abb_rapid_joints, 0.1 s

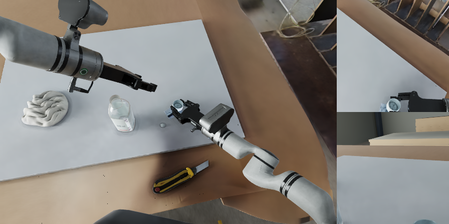R joints 40 105 -144 -55 -158 16 211, 474 40 69, 58 74 -33, 77 -63 -6, 36. L joints -43 -54 102 101 80 66 -197, 406 128 289, 37 -53 -76, -53 -80 29, 54. Camera 128 17 708, 44 8 -89, 17 -99 0
T_ROB_R: MoveAbsJ [39.6,105.0,-143.8,-55.3,-157.5,15.5,211.4], vmax, fine, tool0;
T_ROB_R: g_MoveTo 36.5;
T_ROB_L: MoveAbsJ [-43.0,-54.2,101.9,101.1,80.2,66.1,-196.9], vmax, fine, tool0;
T_ROB_L: g_MoveTo 54.4;

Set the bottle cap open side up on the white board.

T_ROB_R: MoveAbsJ [38.9,107.7,-142.6,-52.1,-158.9,15.7,208.5], vmax, fine, tool0;
T_ROB_R: g_MoveTo 22.0;
T_ROB_L: g_MoveTo 55.6;
